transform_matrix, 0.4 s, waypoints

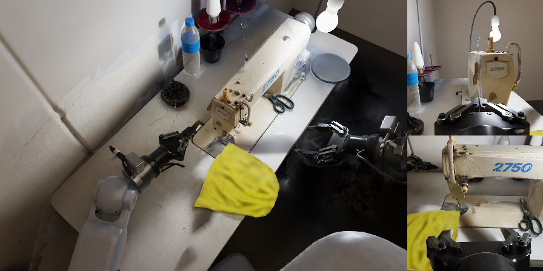R 303 -445 141, 76 32 -56, 39 -92 0, 88. L 506 -220 146, 23 -97 -8, -97 -23 0, 0. Camera 131 13 852, 41 -28 -87, -56 -83 0
right matrix: 0.519 0.385 0.763 0.303 0.219 -0.923 0.317 -0.445 0.826 0.003 -0.563 0.141; gripper: 0.088
left matrix: 0.016 -0.973 0.230 0.506 -0.083 -0.231 -0.969 -0.220 0.996 -0.004 -0.085 0.146; gripper: 0.000

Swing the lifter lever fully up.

left matrix: 0.016 -0.973 0.231 0.510 -0.087 -0.232 -0.969 -0.231 0.996 -0.005 -0.088 0.145
